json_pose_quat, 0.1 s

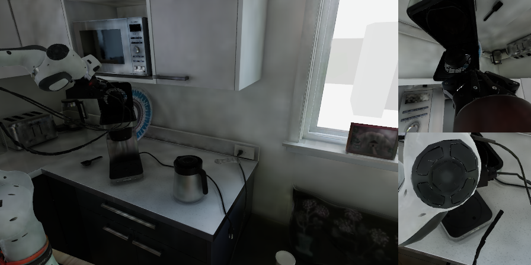R 554 144 471, 76 31 -57, -38 93 1, 0. Camera -311 -723 696, 86 35 -37, 37 -93 -2
{"arm": {"position": [0.554, 0.144, 0.471], "rotation": [0.456, -0.167, 0.869, 0.093], "gripper": 0.000}}

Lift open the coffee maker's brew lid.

{"arm": {"position": [0.561, 0.145, 0.481], "rotation": [0.455, -0.150, 0.874, 0.080]}}
